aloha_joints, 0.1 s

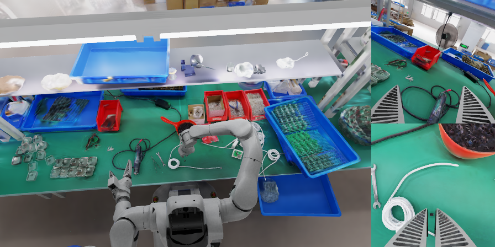R joints 33 -25 -127 -102 158 -23 -45, 461 -24 64, 13 8 -99, 27 -96 -5, 14. L joints 145 2 -20 -162 -43 15 16, 346 362 231, 91 22 -36, 34 -89 30, 119. Camera -148 -3 1407, 54 -3 -84, -8 -100 -2
[2.524, 0.038, -0.354, -2.834, -0.757, 0.258, 0.287, 0.99, 0.571, -0.430, -2.225, -1.776, 2.760, -0.394, -0.792, 0.12]

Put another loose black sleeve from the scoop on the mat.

[2.524, 0.038, -0.354, -2.834, -0.757, 0.258, 0.287, 0.99, 0.640, -0.518, -2.210, -1.727, 2.690, -0.532, -0.670, 0.13]
